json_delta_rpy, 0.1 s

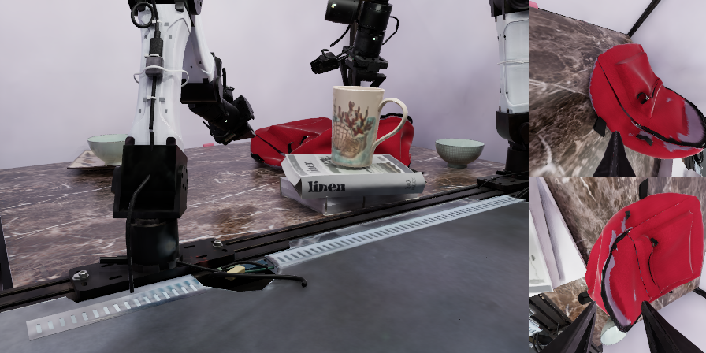R 240 -138 184, 30 0 -95, 91 -30 28, 59. L 399 35 93, 35 -81 -47, -55 -58 59, 0. Camera -552 563 269, 83 -49 -25, -51 -86 -1

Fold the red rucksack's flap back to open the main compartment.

{"right": {"position": {"x": -6.2, "y": -10.6, "z": -1.2}, "rotation": {"roll": -1.0, "pitch": 0.0, "yaw": 2.5}, "grip": 0.64}, "left": {"position": {"x": 3.9, "y": -0.2, "z": 4.7}, "rotation": {"roll": 0.2, "pitch": -2.4, "yaw": -1.7}}}
